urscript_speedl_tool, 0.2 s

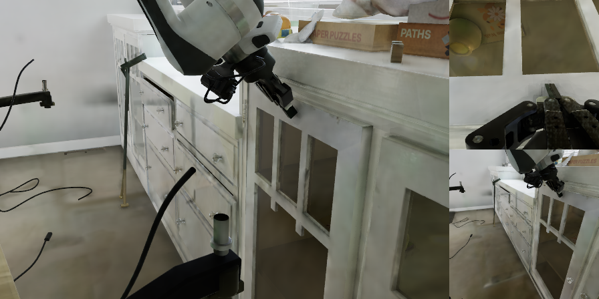R 139 216 852, 59 78 21, -33 -1 95, 0. Camera 470, 0 33 94, 100 0 0

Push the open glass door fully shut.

speedl(in_tool([0.049, -0.006, -0.091, 0.01, 0.02, 0.00]), a=5)
rq_move(140)
